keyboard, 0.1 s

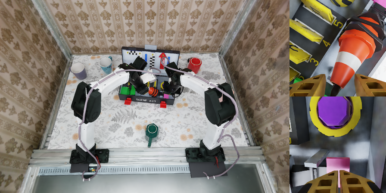R 133 833 514, -17 97 20, 98 19 -11, 0. L -13 797 522, 33 93 19, 46 2 -89, 31. Camera 901, -1 86 51, 100 1 0

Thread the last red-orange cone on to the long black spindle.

L> x2
